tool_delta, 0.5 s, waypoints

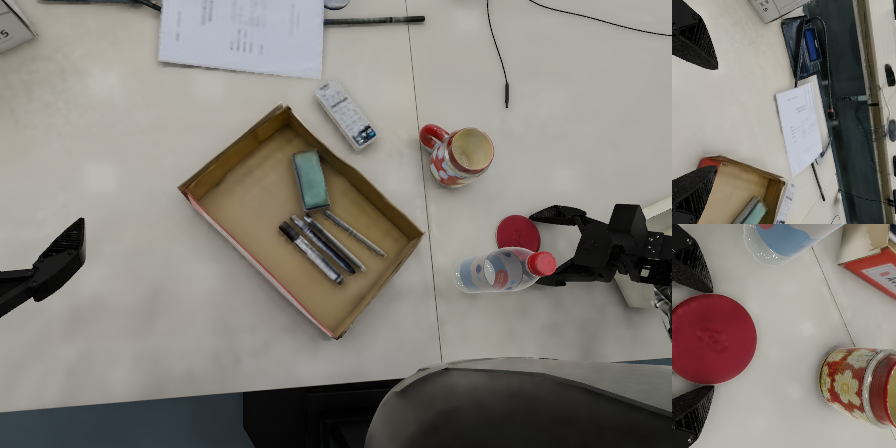R 455 708 122, -52 81 28, 47 0 88, 90. L -255 479 112, 27 56 78, 94 1 -33, 92. Camera 706, 14 97 19, 99 -15 0

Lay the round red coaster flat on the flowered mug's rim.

R509500488500500500488
